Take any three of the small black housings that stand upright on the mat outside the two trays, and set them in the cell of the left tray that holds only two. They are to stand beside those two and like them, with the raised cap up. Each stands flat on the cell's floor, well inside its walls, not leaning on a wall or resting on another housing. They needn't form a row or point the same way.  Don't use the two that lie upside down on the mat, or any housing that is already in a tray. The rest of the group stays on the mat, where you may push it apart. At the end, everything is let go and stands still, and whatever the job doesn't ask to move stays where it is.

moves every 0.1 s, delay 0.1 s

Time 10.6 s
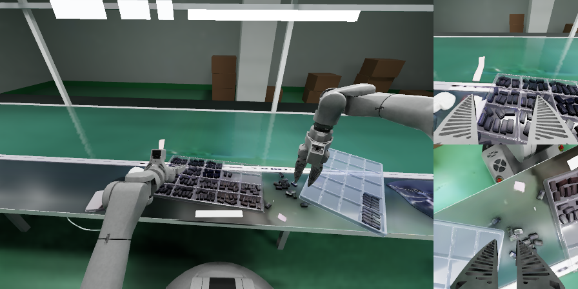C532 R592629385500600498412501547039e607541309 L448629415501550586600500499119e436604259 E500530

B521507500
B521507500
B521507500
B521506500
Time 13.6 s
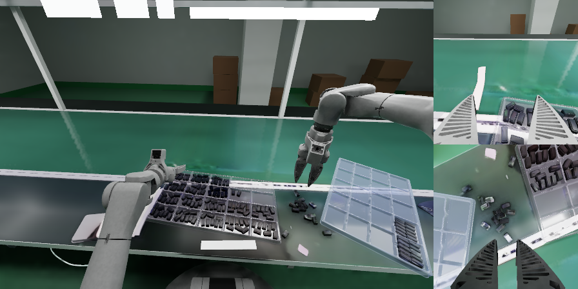C532 R590631379500600498411501546038e607543302 L445631410501550586600500499119e434606254 E500530

R510513461500489500500
R515517446500484500500e540493458
R517520435500479501500e540491452
R517514436501477501500
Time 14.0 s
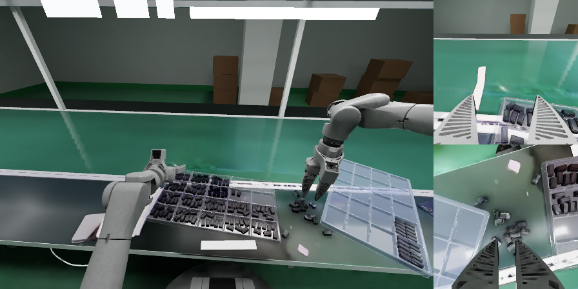C532 R595638357501600499402501521035e619543287 L445631410501550586600500499119e434606254 E500530

R515513442500480500500
R512515446499485500500
R508511462499491501500
R506507474499495501500
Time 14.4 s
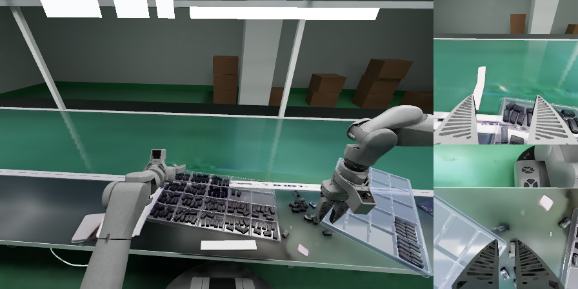C532 R599643341501600499400501503035e626542275 L445631410501550586600500499119e434606254 E500530

R503503488
R500502495
hold
hold
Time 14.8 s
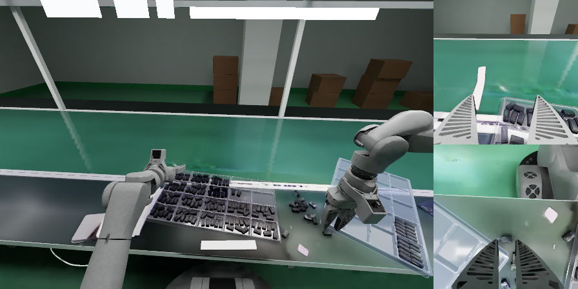C532 R600644338501600498400501502035e628542271 L445631409501550586600500499119e434606254 E500530

hold
R500505500500498500500
R501511500
R501513499
R500513499
R500511501
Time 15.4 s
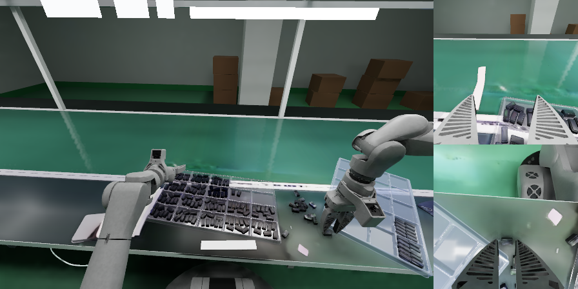C532 R600648338501600498400501499035e627543271 L445631409501550586600500499119e434606254 E500530

R500509501
R500506501500500500494
R500504501500500500494
R500502501501500500489
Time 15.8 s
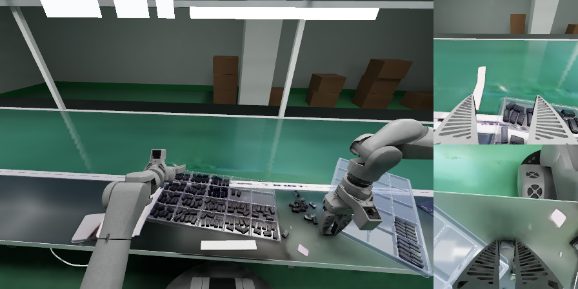C532 R600651338501600498400501499027e627544272 L445631409501550586600500499119e434606254 E500530

R500501501501500499492
hold
hold
hold
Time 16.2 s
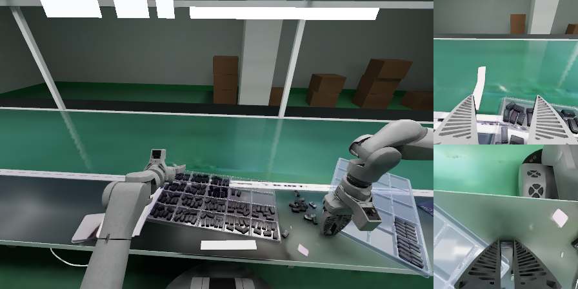C532 R600651338502600499400502499025e627544271 L445631409501550586600500499119e434606254 E500530

R500501500500501500506
hold
R500495499
R500489499
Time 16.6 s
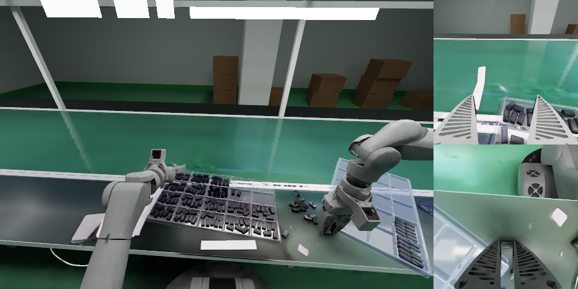C532 R599650338502600498400502500025e627544272 L445631409501550586600500499119e434606254 E500530

R493476504500501500500
R486467508
R465475519500501500500
R447486528501502500500
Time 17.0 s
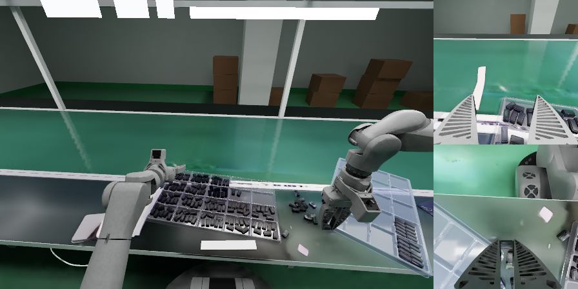C532 R590641342501600497400501502025e624543278 L445631410501550586600500499119e434606254 E500530

R438495533501503500500
R437499533501504500500
R437501532501504500500e469494546
R437501531500504500500e464491545
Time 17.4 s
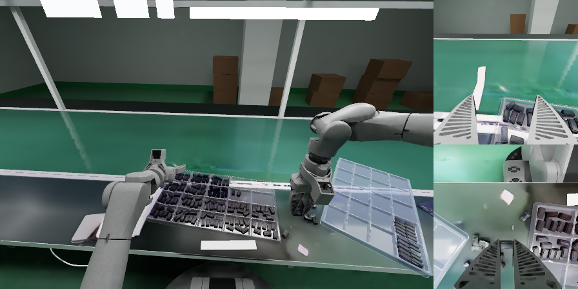C532 R569642351501600497400501508025e616543292 L445631410501550586600500499119e434606254 E500530

R436496537502504500500
R436498535502504500500
R436501531501504500500
R436502530500503500500e442495535
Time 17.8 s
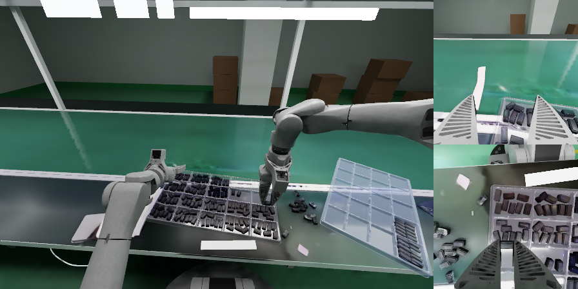C532 R545637368501600498401501514025e600537311 L447627413501550586600500498119e435602258 E500530

R444502525500502500500e446491528
R452496527502502499500
R466496519
R477499511
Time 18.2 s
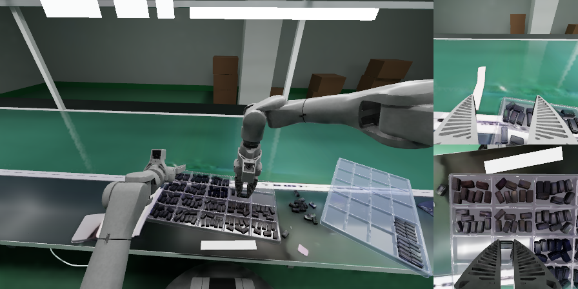C532 R526638378501600498402502518025e583536320 L447627413501550586600500498119e435602258 E500530

R489500505e487493504
R495500501e495492503
R499496504
R499496502
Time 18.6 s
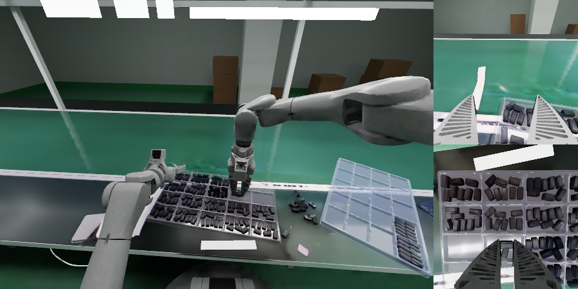C532 R525638378502600498402502518025e579535322 L447627413501550586600500499119e435602258 E500530

R499497501
R499498501
hold
hold
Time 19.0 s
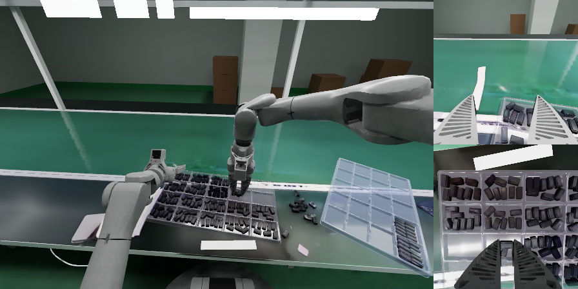C532 R524638378501600498402502518025e579535322 L447627413501550586600500499119e435602258 E500530

hold
R501503500
R502508501
R502511501
R502513499e496497501
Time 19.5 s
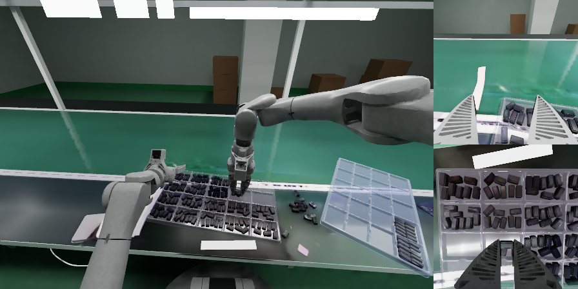C532 R524639379501600499402501518025e578535322 L447627413501550586600500499119e435602258 E500530

R501512498e497495501
R499505502
R499505501
R501507500
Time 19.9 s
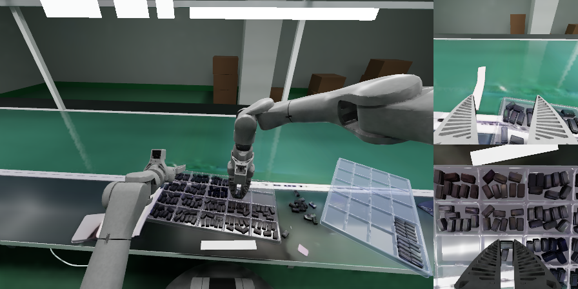C532 R524643379501600498402501517025e577535322 L447627413501550586600500499119e435602258 E500530

R501507499
R500506499e497496501
R501505499e497495501
R499500502
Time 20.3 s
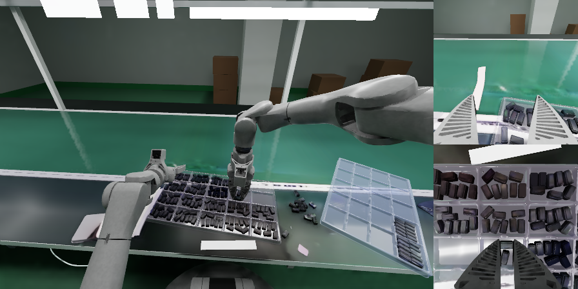C532 R525645378501600498402502517025e577535322 L447627413501550586600500499119e435602258 E500530

hold
hold
hold
R501500501500500500514
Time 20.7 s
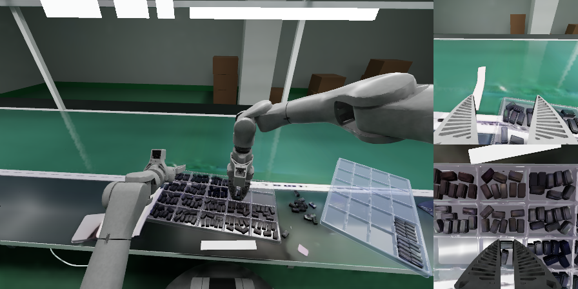C531 R524645378501600498401501517025e576534322 L447627413501550586600500499119e435602258 E500530

R501500501500501500507
R500494500
R500489499
R507480501500506500500
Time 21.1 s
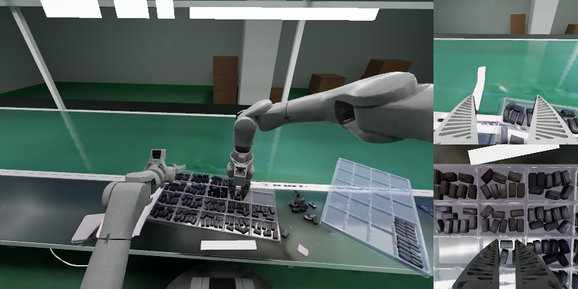C531 R524643378501600498402502518031e578532322 L447627413501550586600500499119e435602258 E500530

R512473503500513500500
R524478507501525500500e525475495
R534487508501534500500e530477492
R538493510501538500500
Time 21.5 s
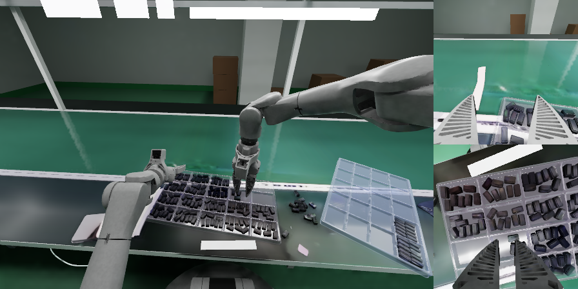C531 R534636379499600497415501553031e586526320 L447627413501550586600500499119e435602258 E500530

R536496508501538500500
R536500506500538499500
R534501505500538499500
R532502505500538499500
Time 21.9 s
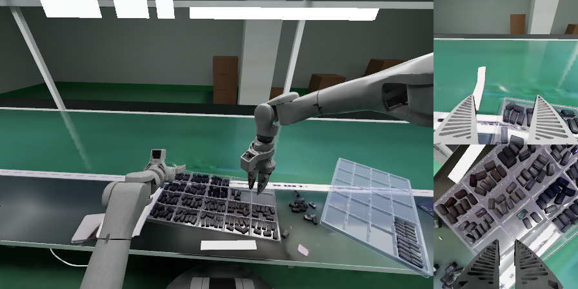C531 R545636380499600497448502586031e593524317 L447627413501550586600500499119e435602258 E500530

R530501505501538500500
R529502505501538500500
R530504502500538500500
R530504502499538500500
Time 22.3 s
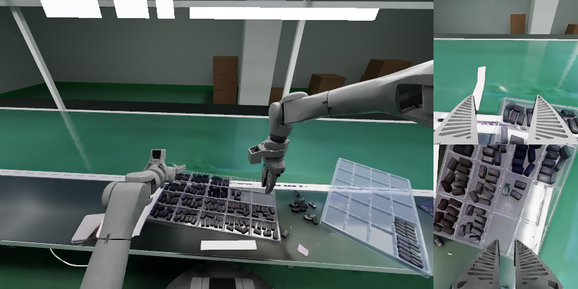C531 R555636381497600500499500600031e597526316 L447627413501550586600500499119e435602258 E500530

R531504502499539499500
R531505502499539499500
R532506501499538499500
R535506500499538500500
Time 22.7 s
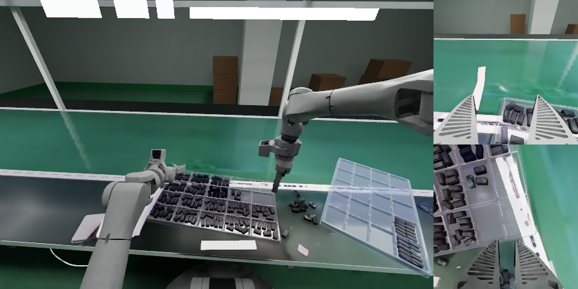C531 R565636384497600501551500586031e596531315 L447627413501550586600500499119e435602258 E500530

R535507499499538500500
R538508498498538499500
R539510497497538499500
R536510496498533500500
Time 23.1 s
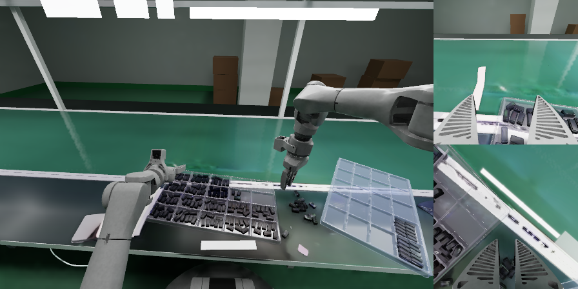C531 R579639385497600501590502544031e593536316 L447627413501550586600500499119e435602258 E500530

R534502505500529499500
R527499506500520499500
R518499505500512499500
R508499501500506500500
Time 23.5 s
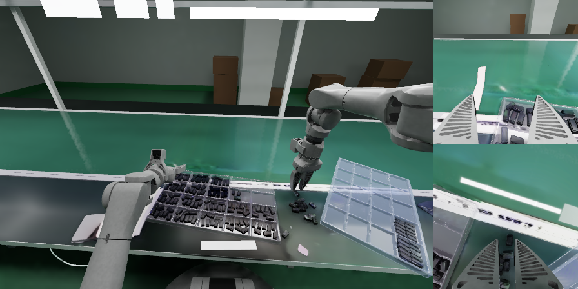C531 R588640387499600502598501520031e591537317 L447627413501550586600500499119e435602258 E500530

R502499500e503497499
hold
R499498504
R499499503
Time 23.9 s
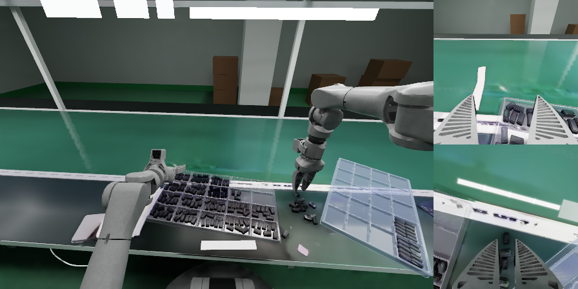C531 R588640386499600501598501519031e591536317 L447627413501550586600500499119e435602258 E500530

R499499502
R500500501
hold
hold
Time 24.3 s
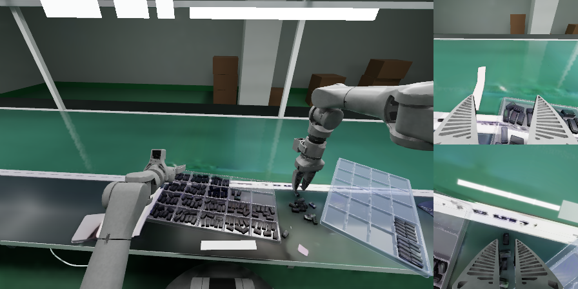C531 R588639386499600501598501519031e590536317 L447627413501550586600500499119e435602258 E500530

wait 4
R500505501500502500500
R501511502500504500500
R501515501500503500500
R499516499
R499513499
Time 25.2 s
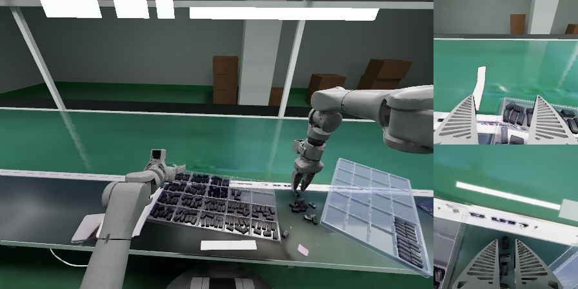C531 R588644388498600502599502515031e589539318 L447627413501550586600500499119e435602258 E500530

R501511499
R502508498500500499485e500497500
R501506497499500499485e502495500
R501499503500500499487
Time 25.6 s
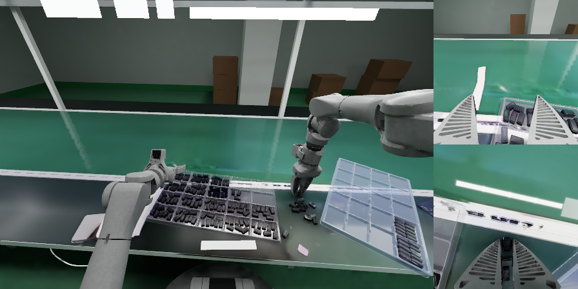C531 R589647386499600501599501515013e589539318 L447627413501550586600500499119e435602258 E500530

R499497505501500500495
R499499502
hold
hold
